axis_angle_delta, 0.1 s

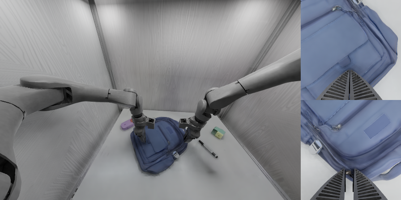R 402 -236 81, 9 7 -99, 97 -21 7, 18. L 391 70 85, -10 -12 -99, -98 17 8, 0. Base. Camera 44 26 675, 83 0 -55, -1 -100 0

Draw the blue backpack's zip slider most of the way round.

right position: 0.9 -0.3 0.2; rotation: -0.01 -0.13 0.99 6.4; gripper: 1.8
left position: -0.1 0.1 -0.4; rotation: 0.48 0.84 -0.27 0.3
base: 0.0 0.0 0.0
